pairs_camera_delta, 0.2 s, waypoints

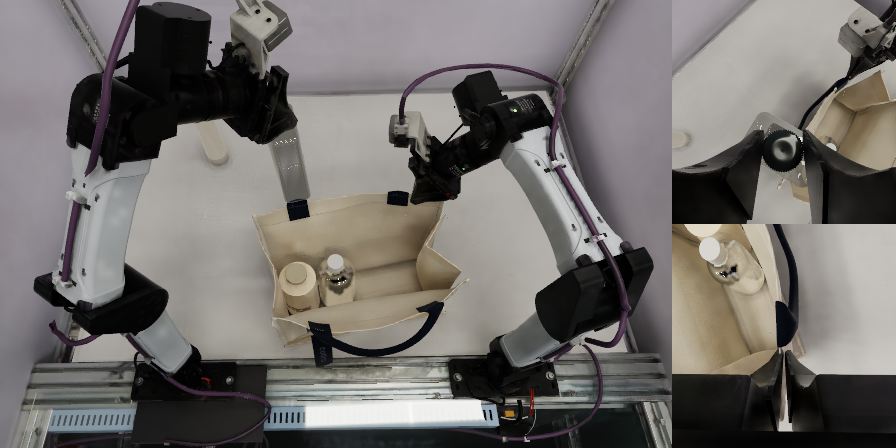R 139 -49 827, -68 33 65, 17 -80 58, 4. L -75 -159 660, 66 -28 70, 67 63 -39, 35. Camera 946, -3 -49 -87

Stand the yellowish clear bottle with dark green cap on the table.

R: position x=+0 y=+1 z=+0 rotation rx=+0.0 ry=-0.2 rz=-0.2 grip=-4 | L: position x=-10 y=-26 z=+15 rotation rx=+1.0 ry=+0.8 rz=-0.4 grip=-35
